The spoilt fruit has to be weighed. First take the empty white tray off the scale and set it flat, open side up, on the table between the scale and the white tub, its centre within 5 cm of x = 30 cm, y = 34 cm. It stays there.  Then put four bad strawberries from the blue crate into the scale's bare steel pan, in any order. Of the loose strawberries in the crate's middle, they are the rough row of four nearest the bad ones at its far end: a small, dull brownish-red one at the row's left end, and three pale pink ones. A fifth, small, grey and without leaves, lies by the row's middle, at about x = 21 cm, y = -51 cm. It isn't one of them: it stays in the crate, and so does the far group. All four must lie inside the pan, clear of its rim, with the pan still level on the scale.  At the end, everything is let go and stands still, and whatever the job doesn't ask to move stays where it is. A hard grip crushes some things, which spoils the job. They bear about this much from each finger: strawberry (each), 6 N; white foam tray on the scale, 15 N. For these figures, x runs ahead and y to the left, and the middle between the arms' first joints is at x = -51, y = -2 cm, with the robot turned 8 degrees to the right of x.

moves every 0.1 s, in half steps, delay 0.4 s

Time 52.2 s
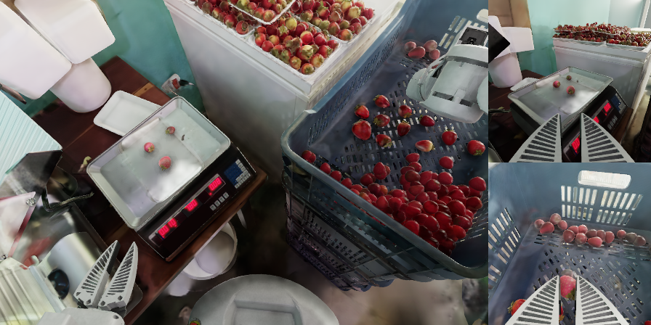C565 R593638360538574556586494450022e596551237 L429637271507542591600502492027e396573117

R382440483518472498500e510472485
R378456483516472499500e502478494
R369458488514470500500
R366478486510470502500
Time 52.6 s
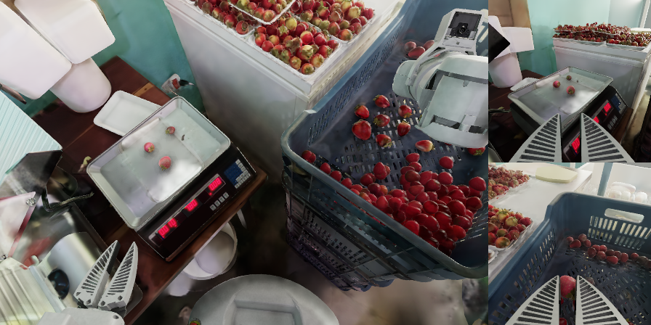C565 R575620357530565570594494466022e601544232 L429637271507542591600502492027e396573117

R362486484509472504500
R362500484505474503500
R361512483502474504500
R361520483499474504500
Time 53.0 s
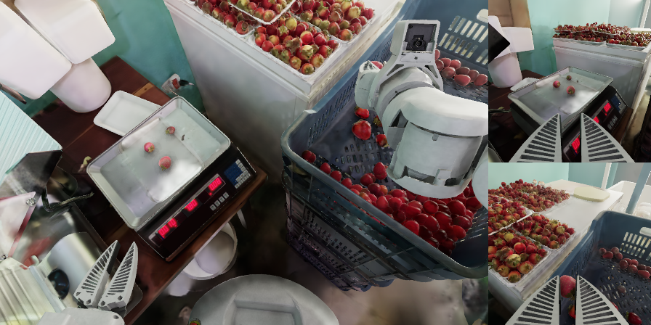C565 R554612353517558580598495482022e602541230 L429637271507542591600502492027e396573117

R362528481498474503500
R365536483496476502500
R368542483494478501500
R371550482490480500500
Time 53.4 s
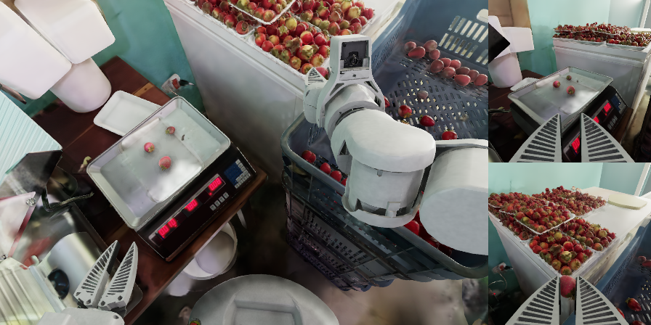C565 R523611350498555584600498503022e596541237 L429637271507542591600502492027e396573117

R371556482488480499500
R373562482488480496500
R376568481488482496500
R381576482486482495500
